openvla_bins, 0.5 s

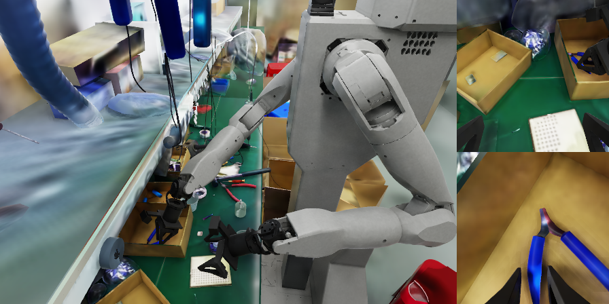R -244 317 984, -41 89 18, -48 -38 79, 24. L -65 285 764, -86 35 38, 14 -56 82, 89. Camera 840, 0 -83 -56

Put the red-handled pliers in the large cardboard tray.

124 97 110 123 127 146 73 128 128 128 128 128 128 255
